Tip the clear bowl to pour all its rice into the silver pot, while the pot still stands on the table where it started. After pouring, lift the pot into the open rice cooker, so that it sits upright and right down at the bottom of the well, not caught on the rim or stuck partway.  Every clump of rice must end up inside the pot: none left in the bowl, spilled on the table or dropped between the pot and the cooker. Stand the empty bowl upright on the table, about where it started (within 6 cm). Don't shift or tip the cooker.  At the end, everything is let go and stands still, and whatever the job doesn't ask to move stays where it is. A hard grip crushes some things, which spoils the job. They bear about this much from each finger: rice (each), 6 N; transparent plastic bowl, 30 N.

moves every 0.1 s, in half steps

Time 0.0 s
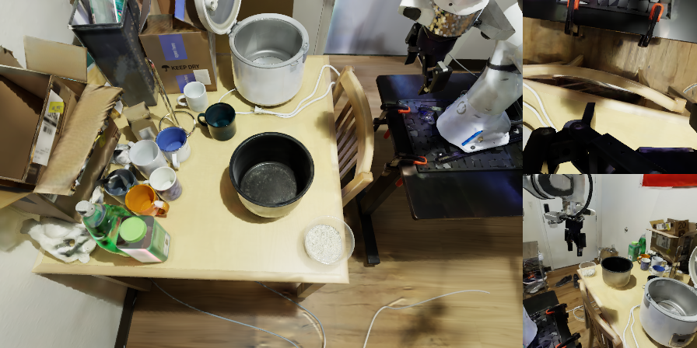C563 R589637380512599510517508402084e697551398

R481522456500500503500
R462546413501498504500
R444566371502498507500
R437580350
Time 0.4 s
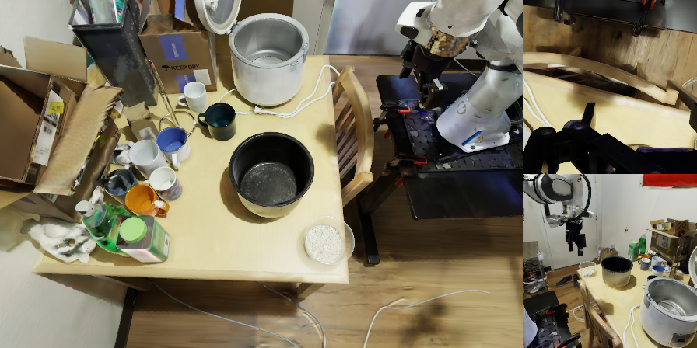C563 R585643369508599512519510402084e691548396

R430584343500500503460
R425580341500502503460
R421578340497502503460
R421576340497502503465
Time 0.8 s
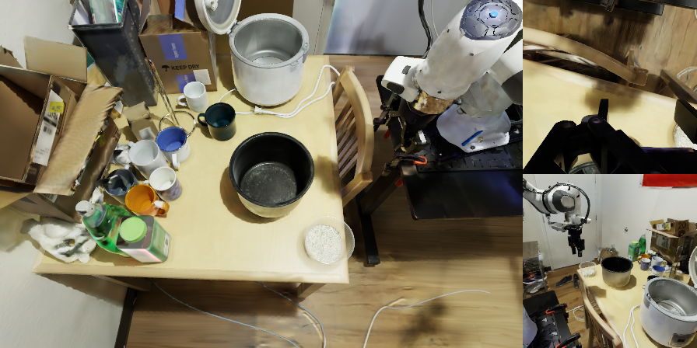C563 R576655347504599512519511403057e672544391

R420576341499502504474
R417578344501500504484
R417580342501500504493
R417582342501500504500
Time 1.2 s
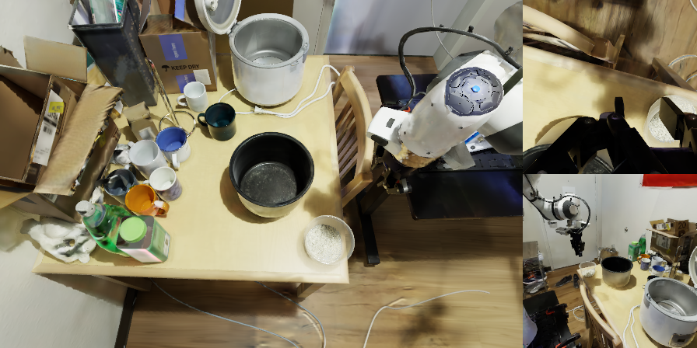C563 R567665326501599514520513403036e650545384

R418584343
R418586346499502504500
R423586356
R426586364
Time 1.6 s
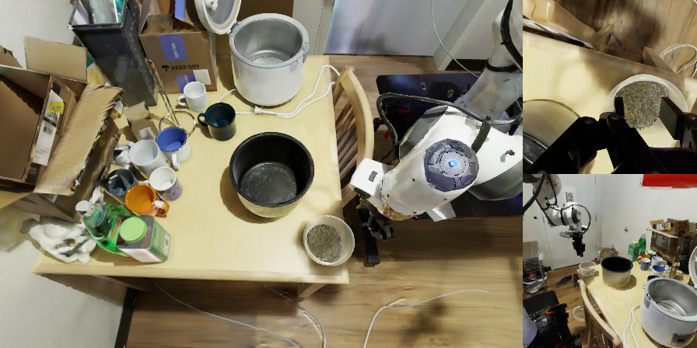C563 R559677305499599514520513403036e628553376

R432582378
R435576392500502503500
R441568409
R448560422
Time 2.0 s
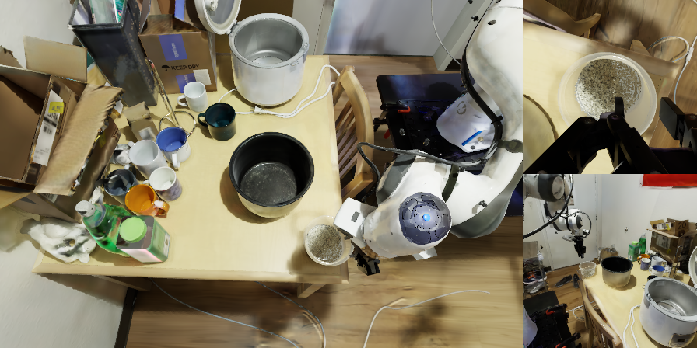C563 R552688290499599512521512403036e614564368

R460538447504504504500
R470520471506504503500
R477504489506502503500
R482496499504502504500
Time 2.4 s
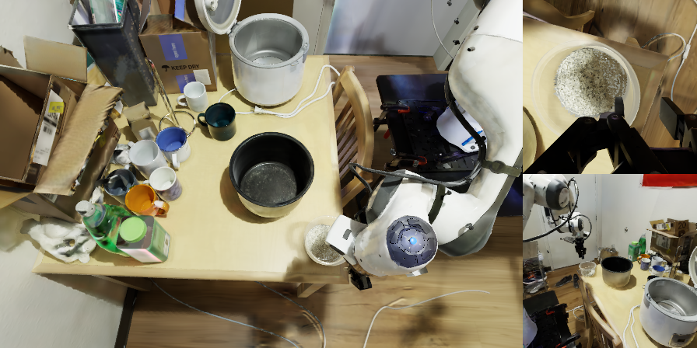C563 R549693285499599512520512403036e610570364

R484492502504502504500
R487494504504502504500
R492496503
R496498501
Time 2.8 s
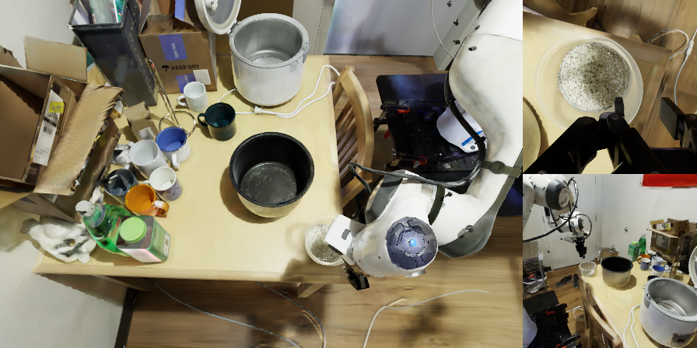C563 R548692285498599513519513403036e610570363

hold
hold
hold
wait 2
R499530501
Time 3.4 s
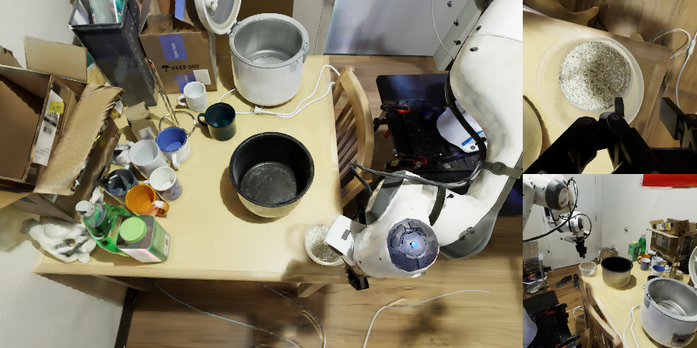C563 R548692285497599514519514403036e610571363

R497558503
R496582501
R494594494
R494594492
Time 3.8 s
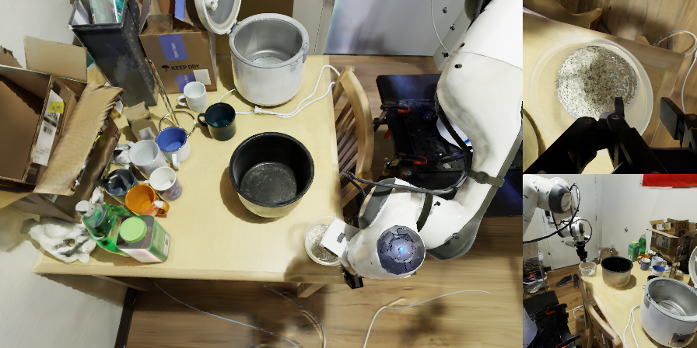C563 R548700287498599516519516403036e608574361

R491588489
R490576490
R491564492
R491548492
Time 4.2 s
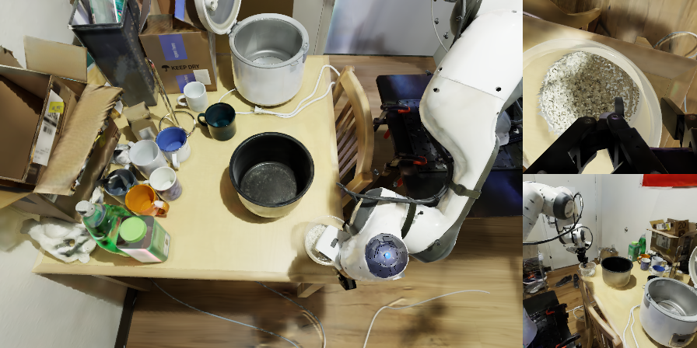C563 R547714288498599516519516403036e604581358

R493536490
R493522490496498501473
R494512489496498501473
R494506489496500501476
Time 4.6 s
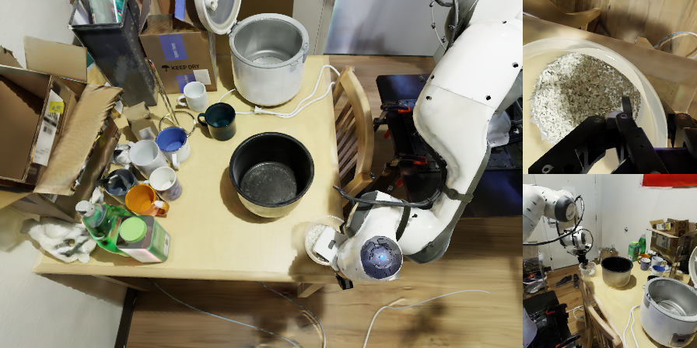C563 R547717288499599516519516403019e603583358

R496504490496500501486
R496502490496500501495
R497502492
R497502492
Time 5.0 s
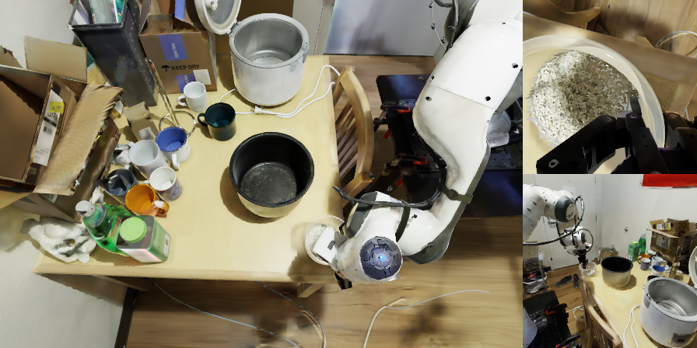C563 R547717288498599516519516403010e603583357

R498502493
R500504494
R500502497
hold
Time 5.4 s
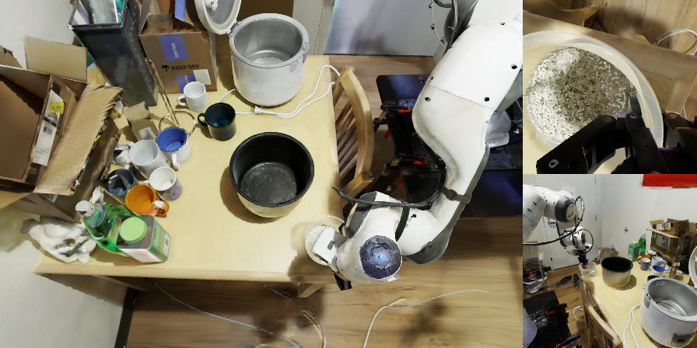C563 R546718287498599514519514403010e603583357

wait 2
R503474500
R503448500
R503408500
R506374503
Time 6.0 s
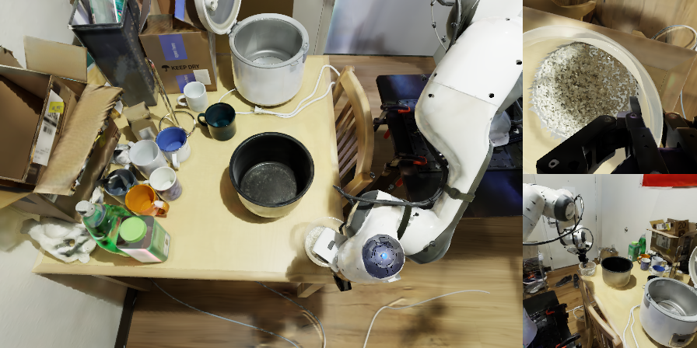C563 R545713285496599513518514403010e604581358

R511342508
R516324515
R505320521498500493500
R493324524493502493500
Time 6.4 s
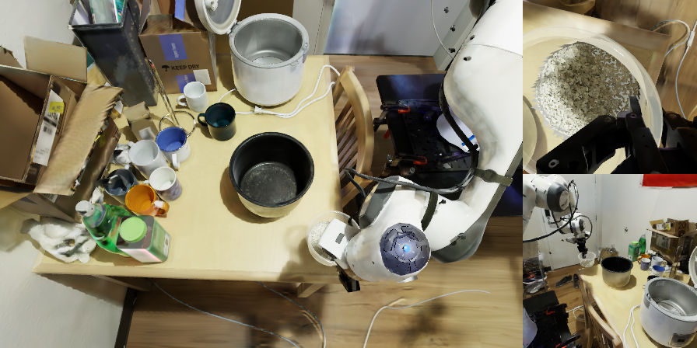C563 R544694283495599512517513402010e609573361

R471344525484504490500
R454364522477508489500
R444386518473508488500
R441402512473508488500
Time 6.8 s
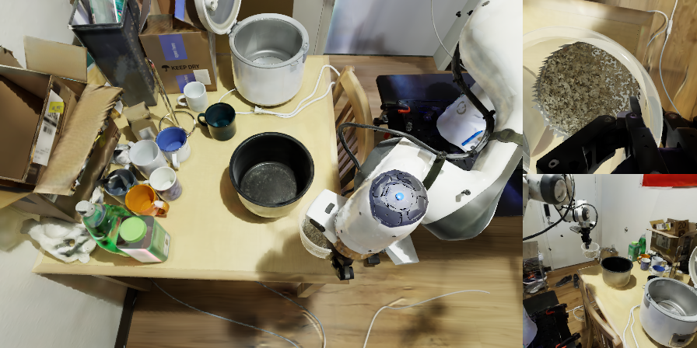C563 R536673284496600502511502401010e613566368

R465434510480504489500
R489458506489500492500
R510476501494496492500
R518484498498496493500
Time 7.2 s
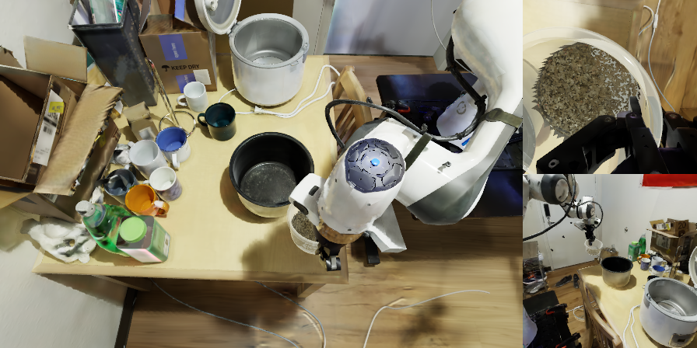C563 R529667285498600494507494400010e612565371

R520484500498496493500
R516486504498496493500
R510486507500496494500
R504486510
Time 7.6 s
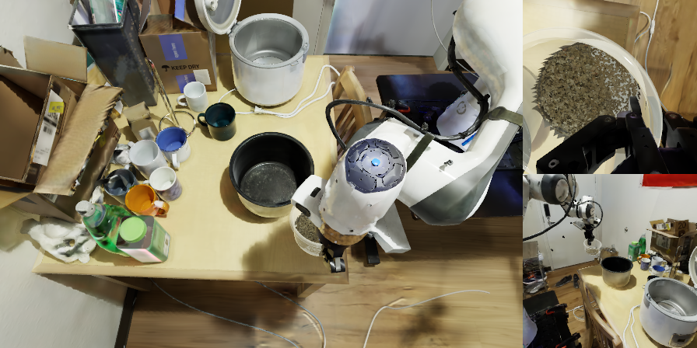C563 R531666284500600493509493401010e612565371

R503488508
R501492504
hold
hold
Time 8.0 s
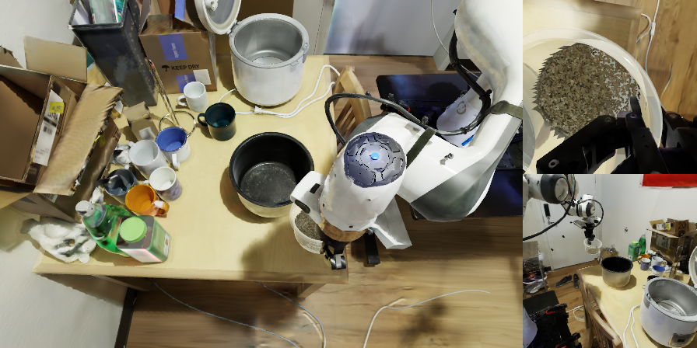C563 R531664285501600493509493401010e612564372

R501504499
R500504500
R500504500
R500504500
R500504500
R500504500
R500504500
hold
R472494520483508500500
R443484539468514502500
R416474561453520502500
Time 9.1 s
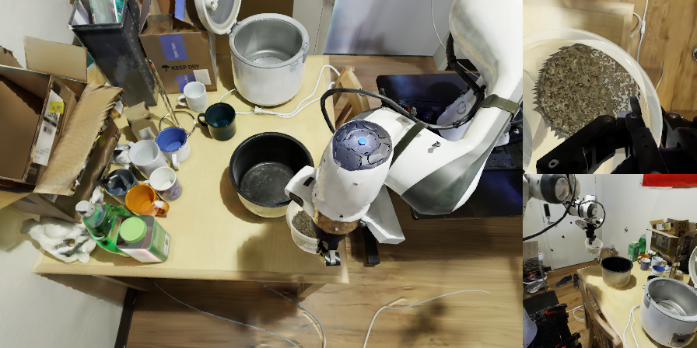C563 R527664286502599484505484401010e611564374

R404466577449522504500
R407462579448522505500
R415462571446522507500
R426464562446522509500
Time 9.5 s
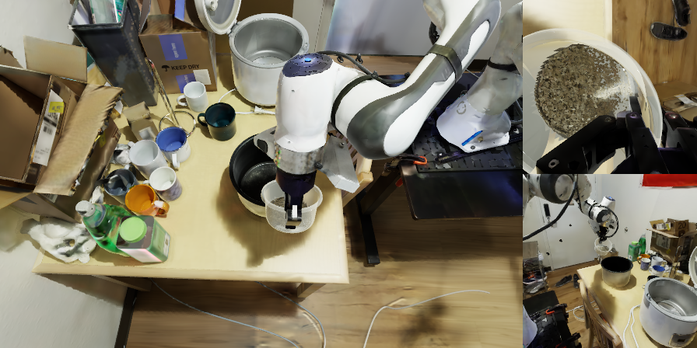C563 R512659298498590457494457410010e609563386

R430466558446522509500
R437468553448522511500
R439468552448524511500
R446472548448524514500
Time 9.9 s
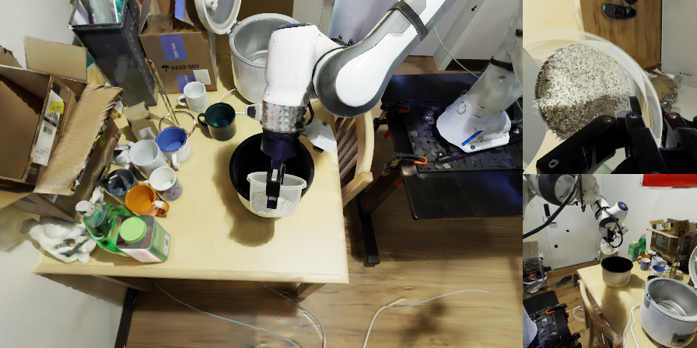C563 R503655306491577437487437424010e609562395

R448476545446524515500
R455480546448522516500
R460480547448522516500
R468480550448522519500
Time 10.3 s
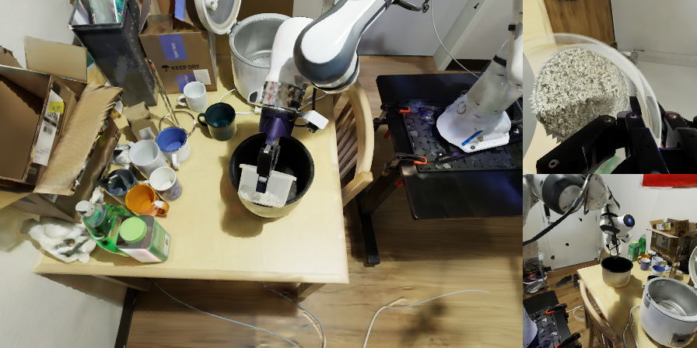C563 R497651314477554419484416449010e607565410

R475476551448522519500
R484474554447522521500
R488472555445522522500
R494470558445522525500
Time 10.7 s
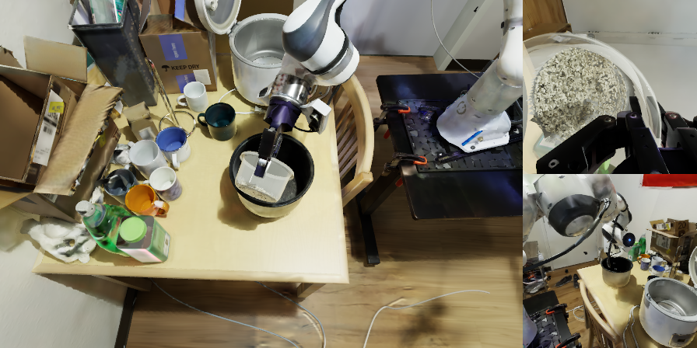C563 R496649322464529411489404473010e607574427

R495466559445522525500
R501464562444520526500
R504460562442520528500
R509458562443518531500
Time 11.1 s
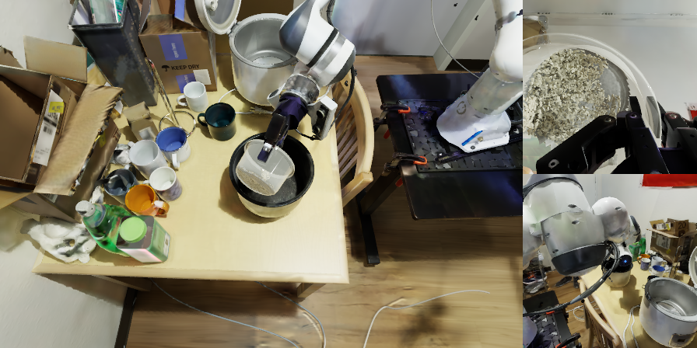C563 R498647331454502411499400498010e608588445

R512456565441520532500
R517456566441520532500
R521458568441520532500
R514468552457514525500
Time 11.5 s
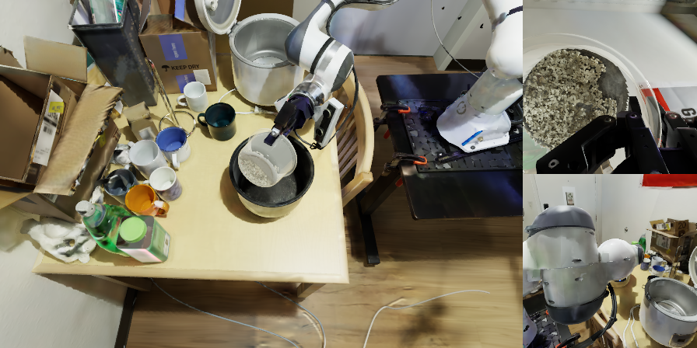C563 R501644338450476417513403520010e612602457

R506476534472510515500
R500480517485506510500
R500480506493502507500
R500482503497500506500
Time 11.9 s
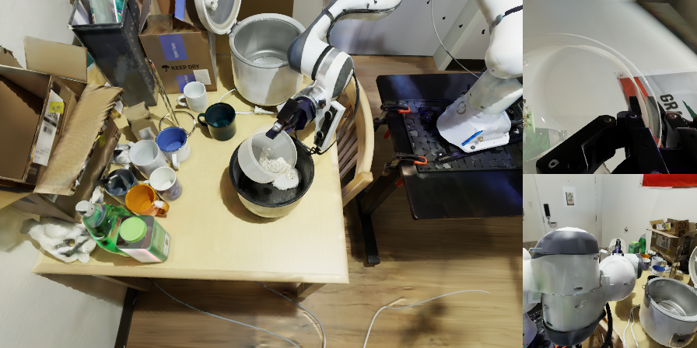C563 R501642342447464423519407531010e614611461

R499486504
R499490504
R499496504
R500500506
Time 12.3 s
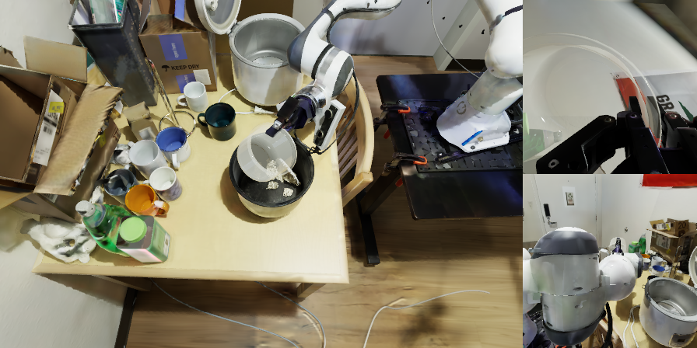C563 R501640342448462424520407532010e614611461

R500502503
hold
hold
hold
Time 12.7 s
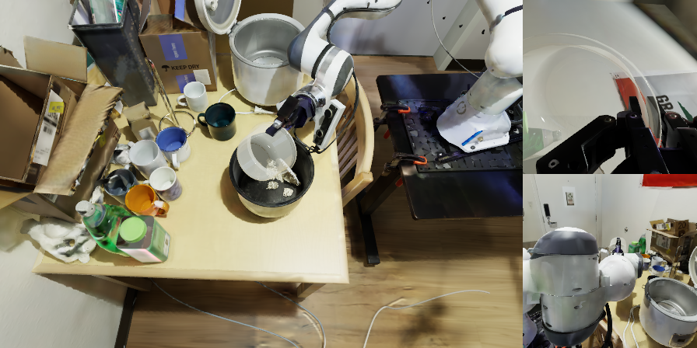C563 R501640342448462423521407531010e614611461

hold
R492504470518492490500
R485506444536486480500
R477508417555480469500
R472504400566476464500
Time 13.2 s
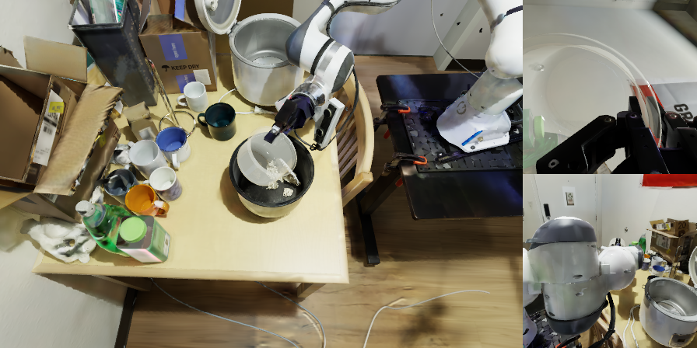C563 R500642337449476417512403521010e612604457

R474502392573476462500
R477506391577476463500
R488510397577478466500
R500516405579482468500
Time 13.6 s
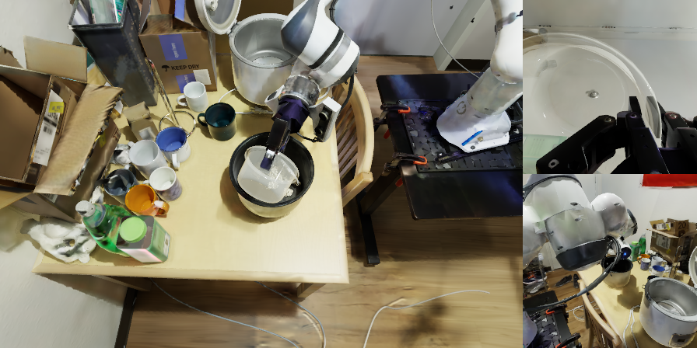C563 R499642319463512408496401489010e606583438

R516524415580484472500
R527528423579486476500
R543526427580488480500
R555524428578488483500
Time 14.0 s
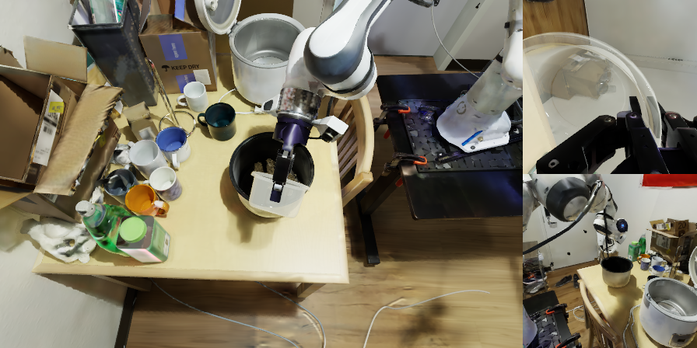C563 R506648304478550416489413452010e609565412

R565522430575488486500
R570522431572486486500
R571530438571486488500
R570542445568484488500
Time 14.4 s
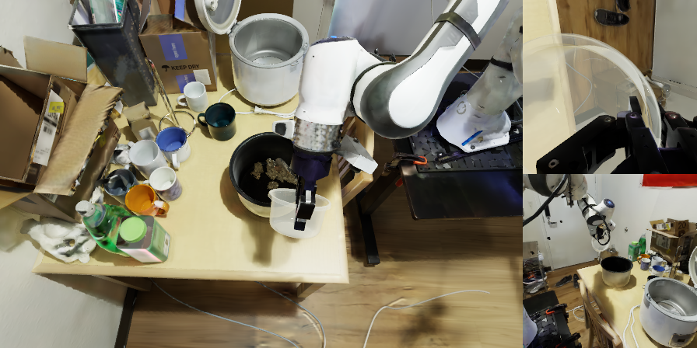C563 R519651292491579440492439421010e616557391

R566560455566484492500
R562576462565482493500
R559594474564480498500
R558606478564478498500
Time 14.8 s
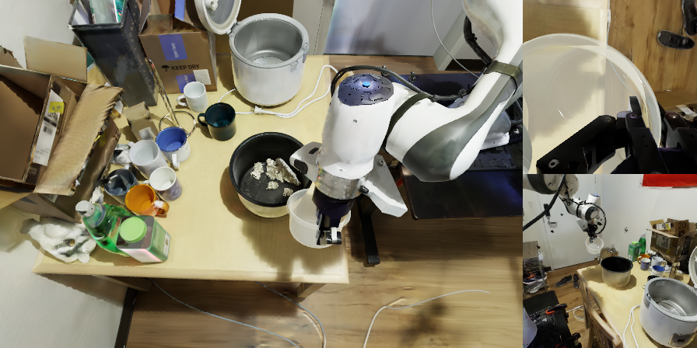C563 R531660288497596471502471404010e617558380

R555622481562476499500
R553632479561476500500
R545644479552478501500
R539654477547480501500
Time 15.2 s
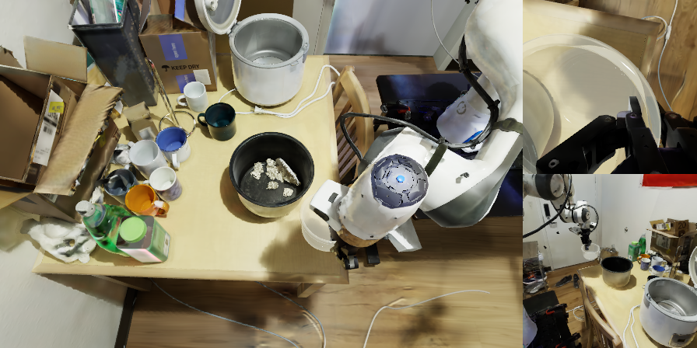C563 R540676289498600503514503401010e615563369

R522654477531486499500
R510652479518492498500
R500642480508496497500
R495630482
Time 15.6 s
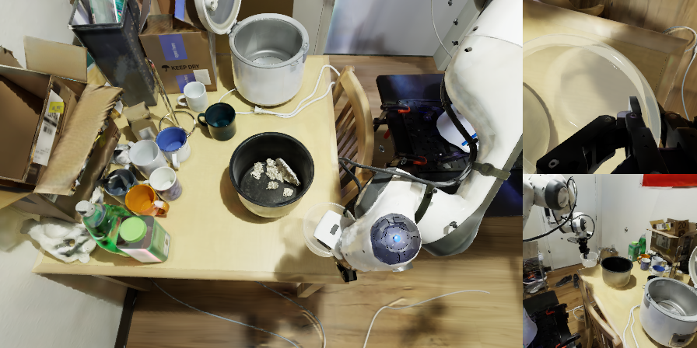C563 R543693289498599515519515403010e610571362

R494618477
R497608475
R500596472
R502588472
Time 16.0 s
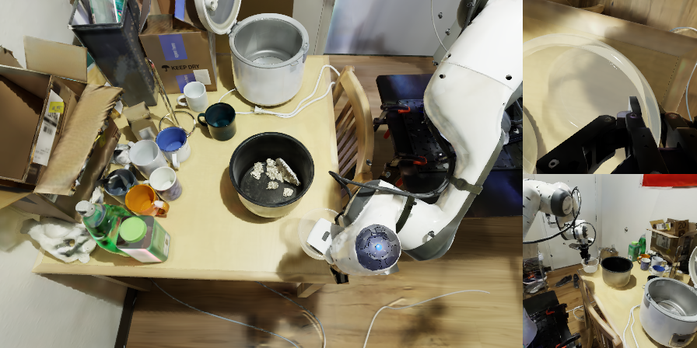C563 R542707289498599516519516403010e606578359

R502578472
R504572473
R504558473
R505546474
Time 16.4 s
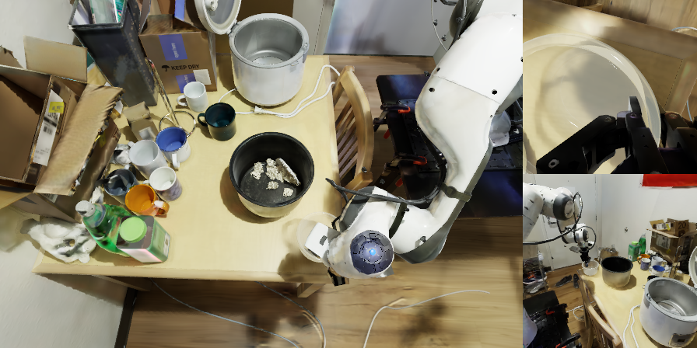C563 R542713289498599516519516403010e604582357

R505536474496498501540
R505532477496498501540
R505532477496498501537
R507532479496500501529
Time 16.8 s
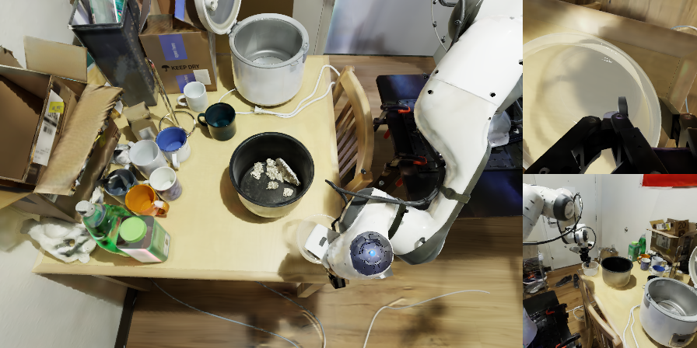C563 R541714288498599515519515403035e604583357

R508530483497500500520
R507524487497500500511
R501512493
R497502497
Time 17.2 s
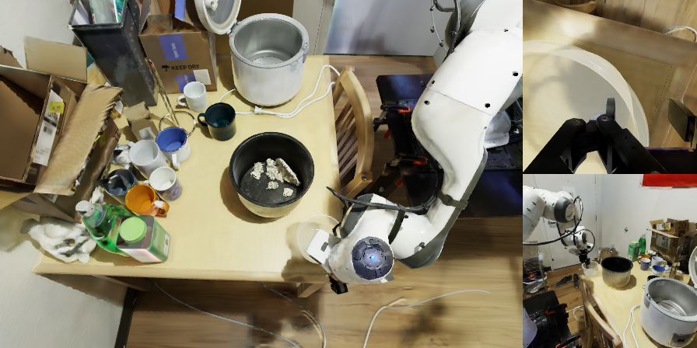C563 R543718286498599514519514403051e603585355

R496496501
R497494503
R500494503
R503496503
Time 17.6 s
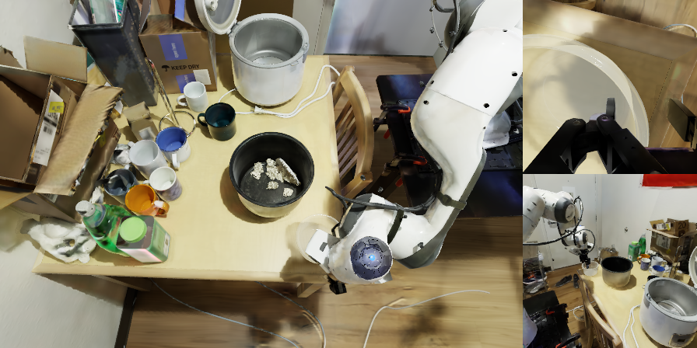C563 R542718285497599513519514403051e603585355

R504496504
R504496504
R504496504
R504496504
R504496504
R504474501
R506450497
R507416493
R511390491
R517362488
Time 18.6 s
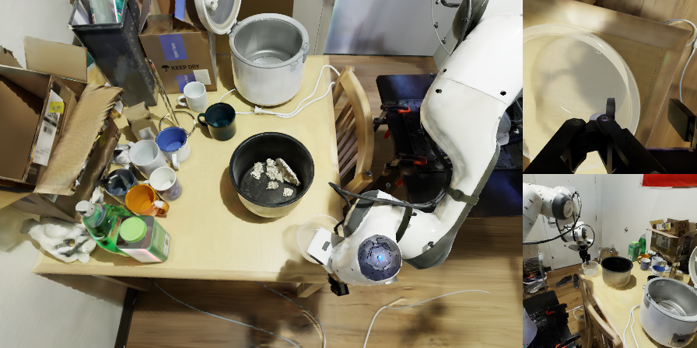C563 R541707284495599513519514403051e606580356

R520344486
R506342508506494494500
R491346533510486496500
R466380570514478497500
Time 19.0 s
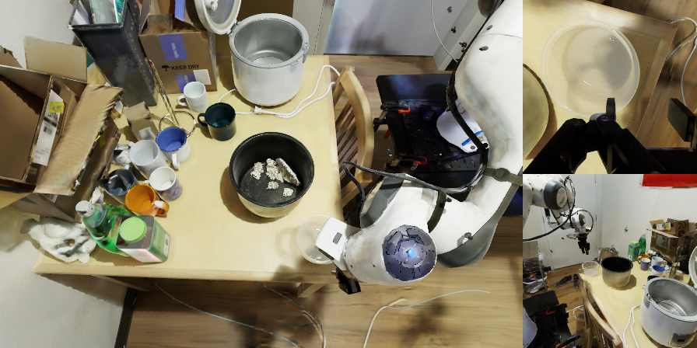C563 R539684285493598517521518404051e612571360

R449410596518472498500
R437442614521468498500
R431462623524466501500
R435478618521470501500
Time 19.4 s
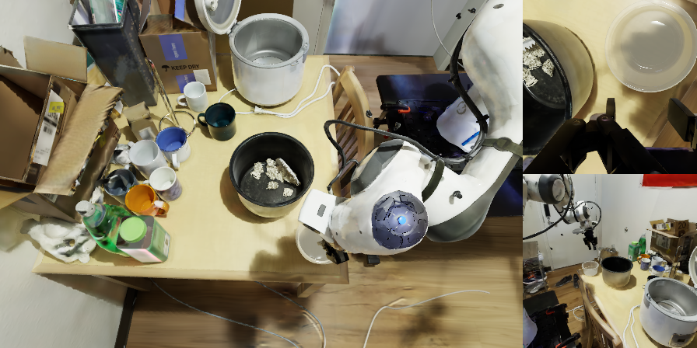C563 R528673300488596525533528410051e614566365

R442486611517474500500
R455492598513482498500
R462496585507486498500
R477500556504490499500
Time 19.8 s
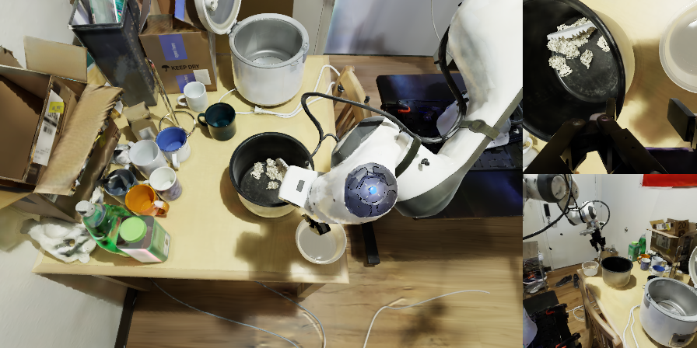C563 R520672315486594531538534414051e613565369

R492500528501492499500
R500502508500492500500
R504500499500492500500
R504500499500492500500
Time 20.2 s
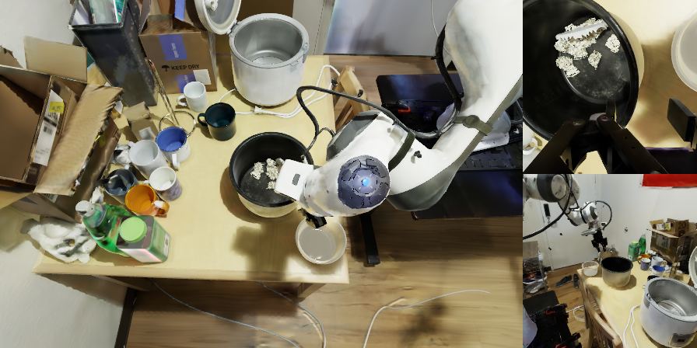C563 R519672317486594531539534415051e613565370

R504500499499492499500
R504500499
hold
hold
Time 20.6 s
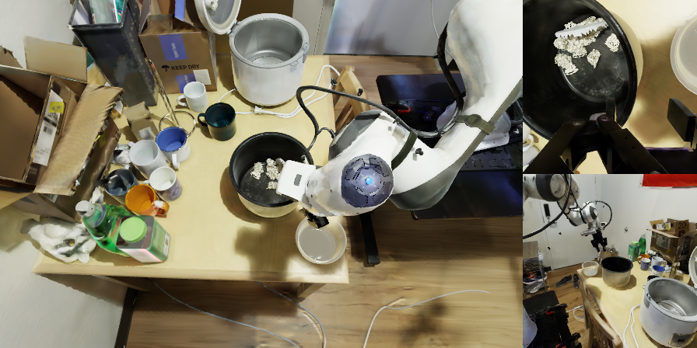C563 R519672317485594531542534416051e613564370

hold
hold
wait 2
R493532510
R489562520
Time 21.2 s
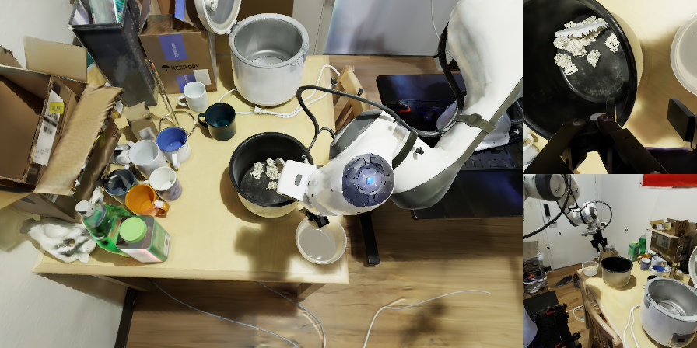C563 R520673318485594530542534416051e613564370

R485586527
R481600529500502500500
R478598526
R478590520
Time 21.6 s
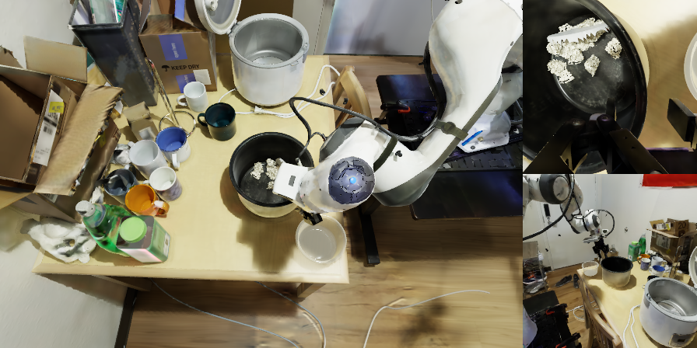C563 R518685323486594530543533416051e610567370

R482570513
R483554509
R487534502500506503500
R489520497501506504500
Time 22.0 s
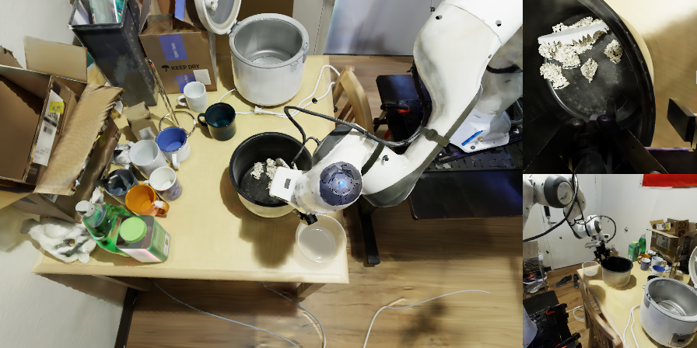C563 R517692325487594530544533416051e607570370

R490512496501506504500
R489510495501504504500
R489510495501504504460
R490510496500504503460
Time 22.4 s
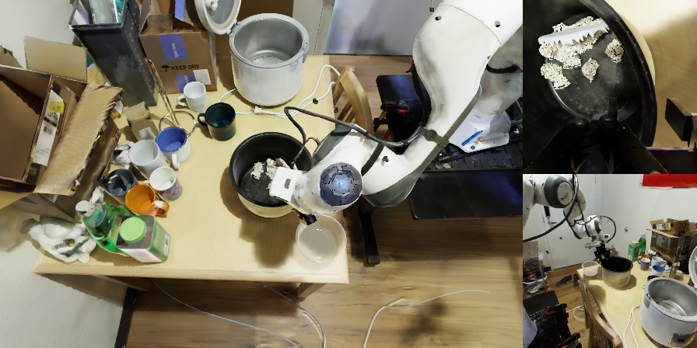C563 R517693325486594530543533416042e607570369

R491510494500504503460
R491508494500504503462
R491506494500502500471
R494502494500500500481
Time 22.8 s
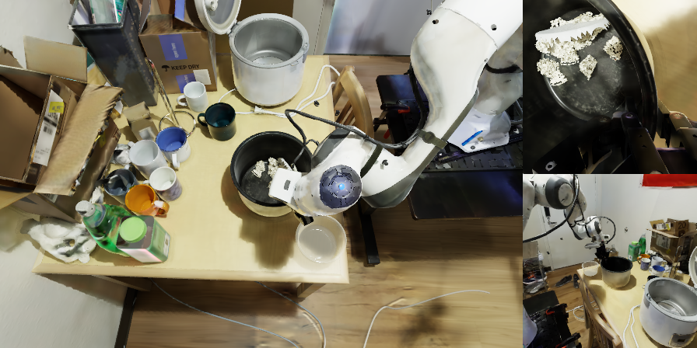C563 R516694324485594530541534415016e606571369

R496502499501500499484
R497500503501500499485
R497500503501500499485
hold
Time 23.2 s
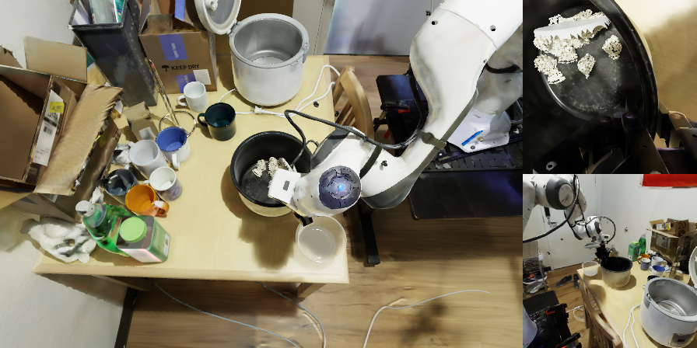C563 R516694324485594530541533415015e606571369

R500472503
R500442503
R501396504
R504352504
